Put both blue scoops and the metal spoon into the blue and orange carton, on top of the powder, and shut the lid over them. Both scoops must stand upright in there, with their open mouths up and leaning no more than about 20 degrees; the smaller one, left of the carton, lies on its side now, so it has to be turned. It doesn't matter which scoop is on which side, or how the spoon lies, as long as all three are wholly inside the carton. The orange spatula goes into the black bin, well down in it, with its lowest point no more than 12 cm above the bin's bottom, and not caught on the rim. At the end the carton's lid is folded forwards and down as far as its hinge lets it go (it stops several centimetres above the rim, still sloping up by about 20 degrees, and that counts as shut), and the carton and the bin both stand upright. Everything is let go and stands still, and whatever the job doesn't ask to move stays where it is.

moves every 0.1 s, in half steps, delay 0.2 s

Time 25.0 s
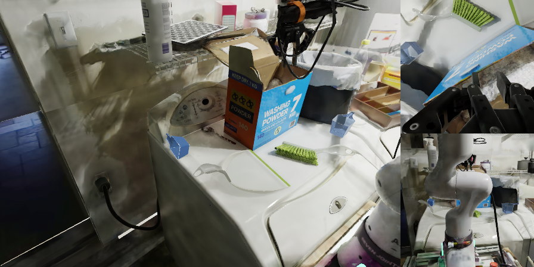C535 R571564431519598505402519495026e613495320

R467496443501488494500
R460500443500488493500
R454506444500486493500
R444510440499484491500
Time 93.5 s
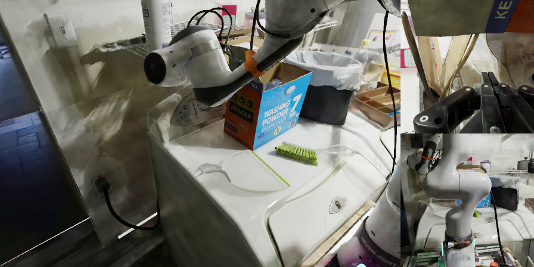C535 R513575455541530586491595471000e584503351

R488482515512504504500
R490480514512504504500
R490480514512504504500
R490486511511502503500
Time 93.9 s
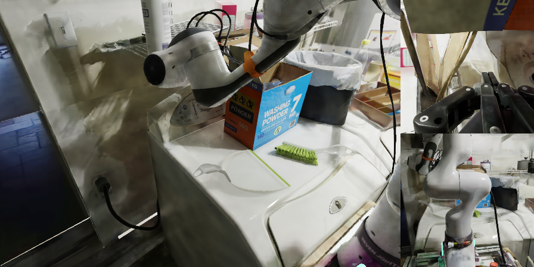C535 R513575456541529587490596473000e583504352

R493492507507502503500
R495498503
hold
hold
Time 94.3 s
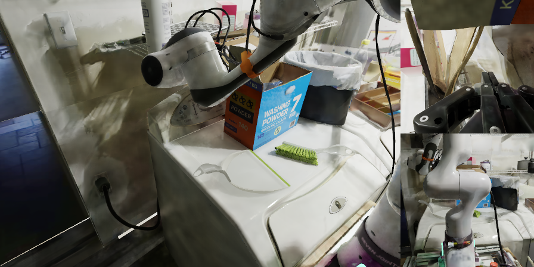C535 R512573457542526587489596476000e583505353

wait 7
R521498515
R540500534
R552490546
R558482551
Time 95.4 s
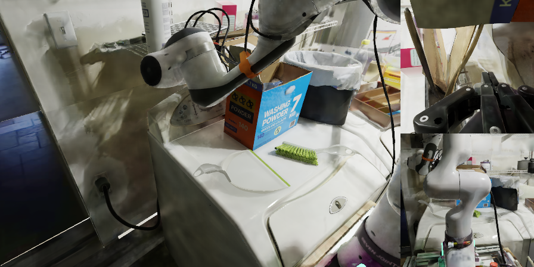C535 R514573459543526587488597477000e583505353

R541456536
R525432517497494499500
R513412502496492498500
R509402492496492498500
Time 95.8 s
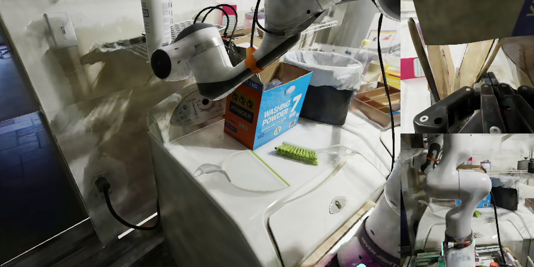C535 R519569465544525586487597478000e585504353

R519394481494494499500
R529390470494496501500
R544410454494498501500
R555430440493498500500
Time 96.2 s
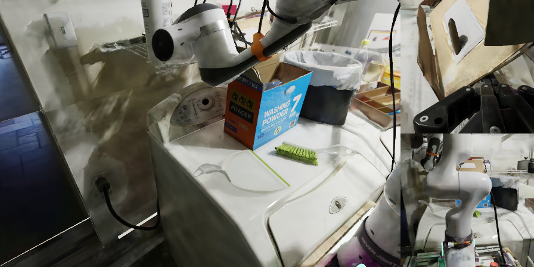C535 R520554463543523588489597480000e589501347

R556458439493496500500
R563480431493496500500
R568492423493496500500
R565500427493496500500
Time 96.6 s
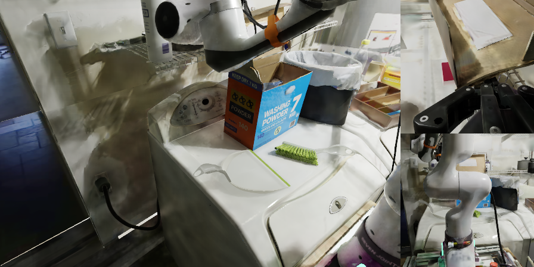C535 R525543456543523587488597480000e596497337

R568506420493496500500
R571512416493496500500
R566516424493496500500
R566528424493496500500
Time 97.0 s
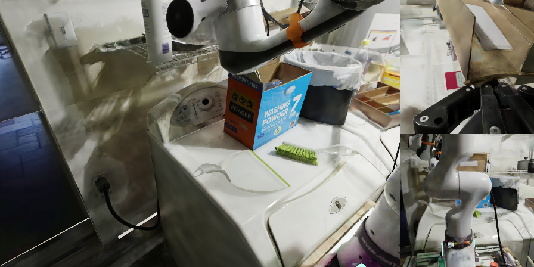C535 R533542446543523587488597480000e602495327

R564538425493496500500
R559544433494496501500
R550552443494496501500
R541554456495496503500
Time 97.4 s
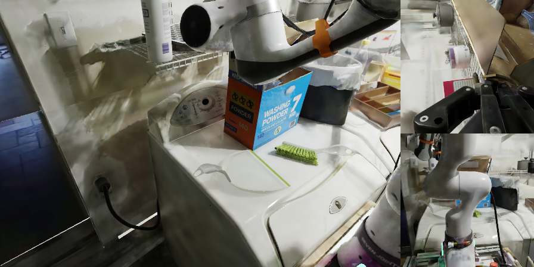C535 R541546436543523587491597479000e609495317

R533554466494496506500
R527550471494498506500
R520540478494498506500
R514536482495498508500
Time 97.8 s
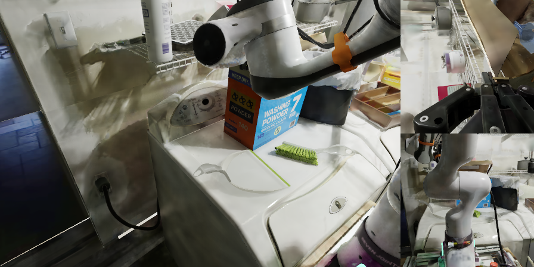C535 R545550432543523588492597479000e612496313

R511534484495498508500
R510534486494498506500
R510534486494498506500
R510534486494498506500
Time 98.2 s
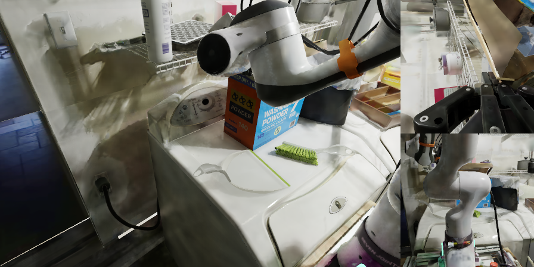C535 R547554430543523588491597479000e613496312

R508534486494498506500
R506528487494498506500
R505522490494498506500
R504518491495498508500
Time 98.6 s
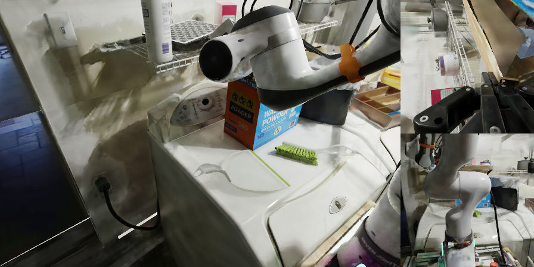C535 R547556429543523587491597479000e613496312

R504516491495498508500
R504516491494498506500
R505516492496498505500
R505514492496500505500
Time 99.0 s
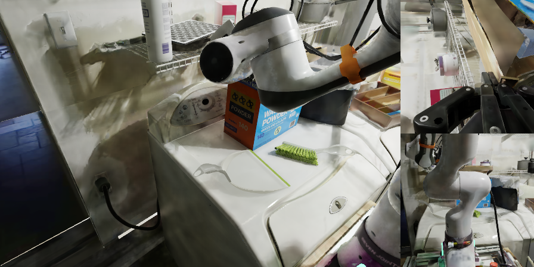C535 R547556429542524588491597478000e614496311

R506514494
R507514496
R504514500
R504514502
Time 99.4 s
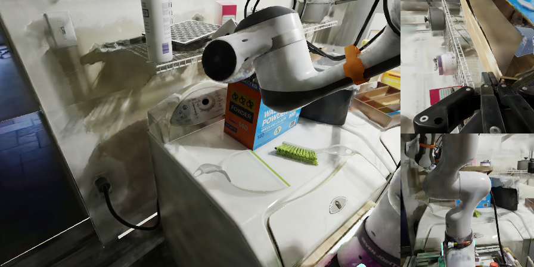C535 R547556428541525588489597478000e615496310

R504514502
R504514502
R504514502
R504514502
R504514502
R504514502
R504514502
R488480477
R472448451
R453418423499500498540
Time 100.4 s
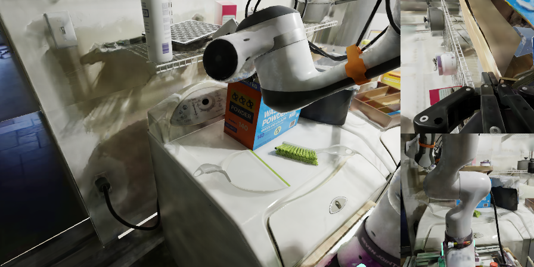C535 R547556428541525588488597478000e615496309

R438390407501500494540
R452398431503500493540
R470422460503500493540
R490448487503502493540
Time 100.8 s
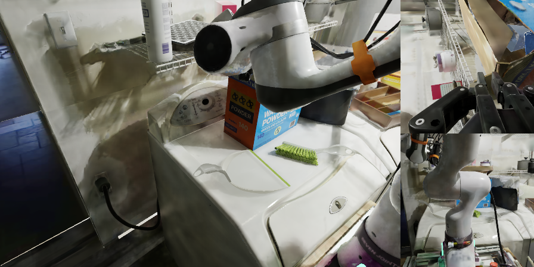C535 R541549416540528587486596475019e617497306

R497462499503504493540
R498466501503504493540
R498466501503504493540
R494470501501502494531
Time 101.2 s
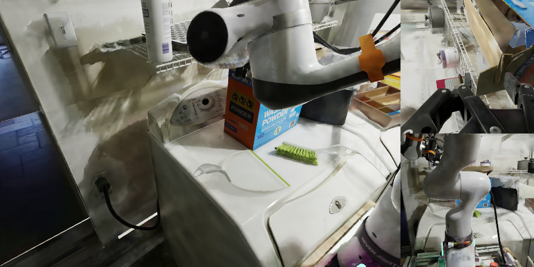C535 R540546415540527587487596476057e618497305

R491480501501500494523
R491490501501500497514
R493498500502500499506
R496500500
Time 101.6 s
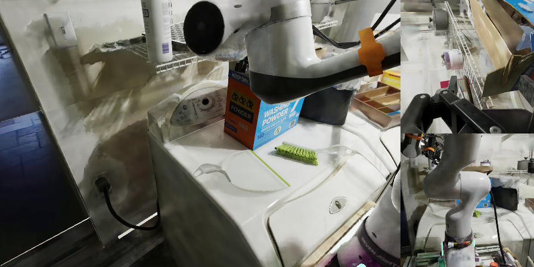C535 R540543415541527587488596476084e618497306

hold
hold
hold
hold
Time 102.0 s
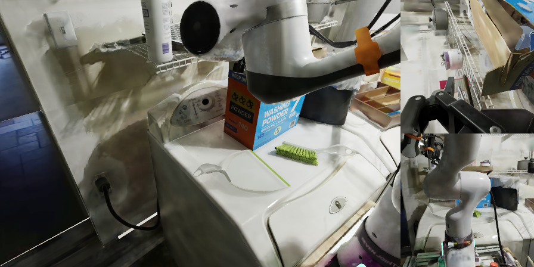C535 R539543415542527587489596476084e617497306

hold
hold
hold
hold
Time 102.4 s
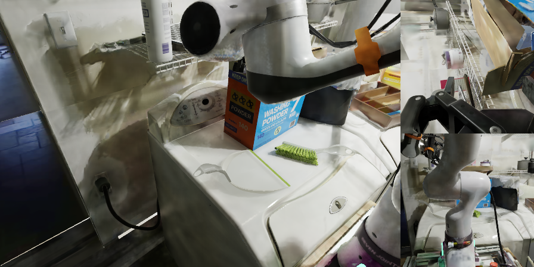C535 R539543415541526587489597476084e617497306

hold
hold
hold
hold
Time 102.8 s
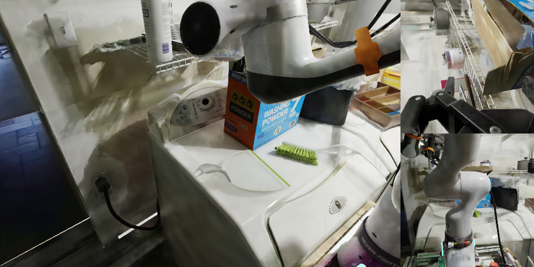C535 R539542415541526587488597477084e617497306

hold
hold
hold
hold
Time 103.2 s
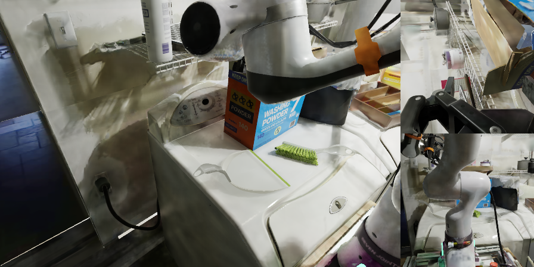C535 R539542415541526587488597477084e617497306

hold
hold
hold
hold
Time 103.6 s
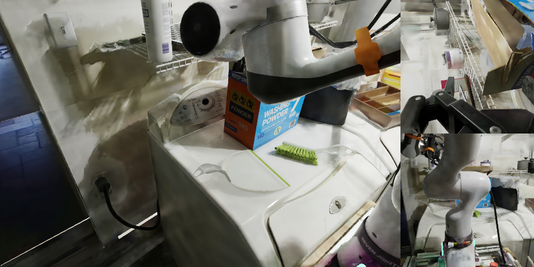C535 R539543415541526587488597477084e617497306

done
